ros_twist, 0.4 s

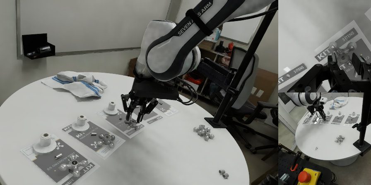R 645 -56 38, 0 1 -100, 65 76 1, 34. Camera 380 460 403, 43 -81 -41, -80 -55 25

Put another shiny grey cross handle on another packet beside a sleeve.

twist: {linear: {x: -0.027, y: -0.034, z: 0.093}, angular: {x: 0.01, y: 0.05, z: -0.18}}
gripper: {position: 0.034}
